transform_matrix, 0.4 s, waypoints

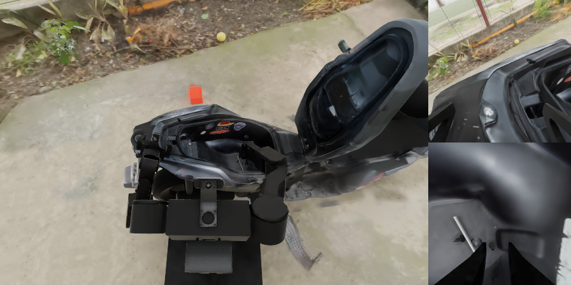R 500 -197 581, 6 -4 -100, 6 -100 4, 25. L 376 250 1046, 93 2 -36, -9 -95 -29, 99. Camera -168 -41 2066, 46 3 -89, 3 -100 -2
right matrix: 0.996 0.060 0.061 0.500 0.062 -0.997 -0.041 -0.197 0.058 0.045 -0.997 0.581; gripper: 0.025
left matrix: 0.346 -0.095 0.933 0.376 -0.303 -0.953 0.015 0.250 0.888 -0.288 -0.358 1.046; gripper: 0.099

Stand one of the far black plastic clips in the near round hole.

right matrix: 0.996 0.072 0.059 0.494 0.075 -0.996 -0.040 -0.190 0.056 0.044 -0.997 0.565
